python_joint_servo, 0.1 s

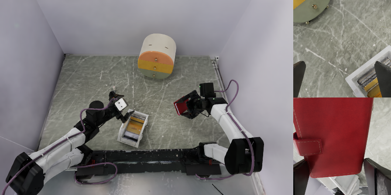R joints 4 66 42 -38 -17 66, 249 -208 112, 43 33 -84, -72 -44 -54, 73. L joints -36 49 20 19 15 18, 238 88 181, 61 -77 -16, -78 -57 -26, 91. Camera -175 35 938, 51 -5 -86, -3 -100 4
right.servo_j([0.069, 1.156, 0.737, -0.667, -0.301, 1.148])
right.gripper.move(0.073)
left.servo_j([-0.634, 0.848, 0.348, 0.328, 0.261, 0.312])
left.gripper.move(0.091)

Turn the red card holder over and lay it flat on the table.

right.servo_j([0.080, 1.026, 0.631, -0.480, -0.516, 1.139])
right.gripper.move(0.051)
left.servo_j([-0.620, 0.960, 0.300, 0.642, 0.416, 0.512])
